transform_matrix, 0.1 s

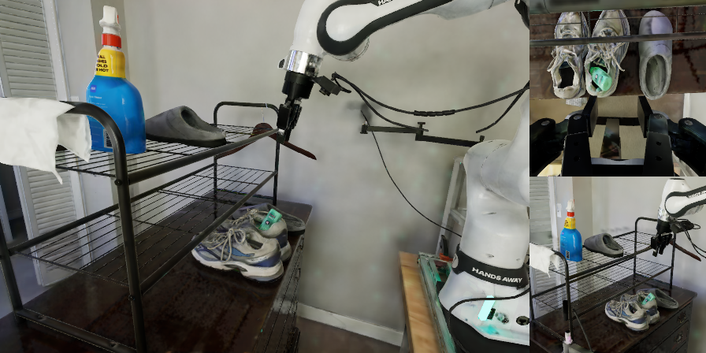R 502 -31 332, 20 2 -98, 2 -100 -1, 43. Camera 276 681 434, 35 -90 -28, -93 -37 5
matrix: 0.979 0.024 0.202 0.502 0.020 -1.000 0.019 -0.031 0.202 -0.015 -0.979 0.332; gripper: 0.043

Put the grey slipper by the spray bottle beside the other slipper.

matrix: 0.978 -0.053 0.200 0.517 -0.050 -0.999 -0.019 0.013 0.201 0.009 -0.980 0.385; gripper: 0.050
